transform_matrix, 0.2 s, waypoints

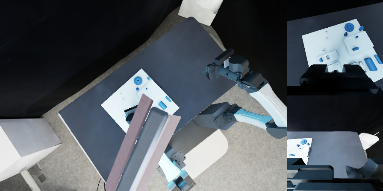R 332 -255 231, 74 -2 -67, -2 -100 0, 74. L 363 236 92, 50 -16 -85, -28 -96 1, 10. Camera 355 200 1075, 10 -8 -99, -62 -78 0
right matrix: 0.674 -0.025 0.738 0.332 -0.015 -1.000 -0.020 -0.255 0.738 0.002 -0.674 0.231; gripper: 0.074
left matrix: 0.820 -0.280 0.499 0.363 -0.231 -0.960 -0.158 0.236 0.523 0.015 -0.852 0.092; gripper: 0.010

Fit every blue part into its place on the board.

left matrix: 0.691 -0.333 0.641 0.384 -0.233 -0.943 -0.238 0.238 0.684 0.016 -0.729 0.103; gripper: 0.000
